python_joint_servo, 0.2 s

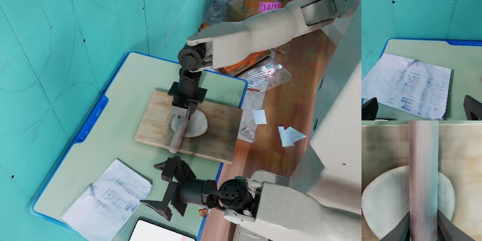R joints -23 -32 49 104 36 -45 81, 459 -32 51, -1 26 -96, 100 6 1, 27. L joints -30 3 2 -126 5 26 0, 448 242 130, 93 0 -36, 2 -100 3, 89. Camera 275 528 868, 19 -54 -82, -94 -34 0
right.servo_j([-0.399, -0.559, 0.849, 1.811, 0.624, -0.782, 1.413])
right.gripper.move(0.027)
left.servo_j([-0.530, 0.044, 0.036, -2.193, 0.084, 0.461, -0.003])
left.gripper.move(0.089)

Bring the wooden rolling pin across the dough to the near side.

right.servo_j([-0.360, -0.591, 0.853, 1.881, 0.626, -0.797, 1.414])
right.gripper.move(0.022)
